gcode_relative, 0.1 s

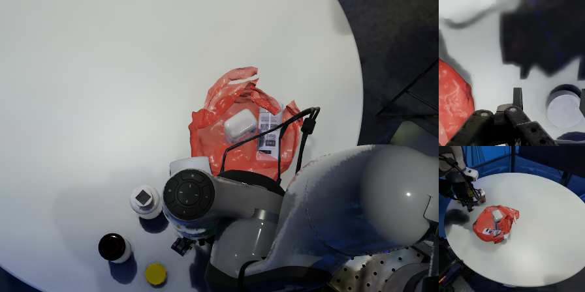R 418 100 45, -1 -1 -100, 2 100 -2, 56. Camera 314 199 1184, 14 -21 -97, -83 -56 0

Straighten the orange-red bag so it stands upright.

G91 G1 X-7.7 Y-5.8 Z-1.7 A-0.1 B-0.1 C-4.1 S56.0
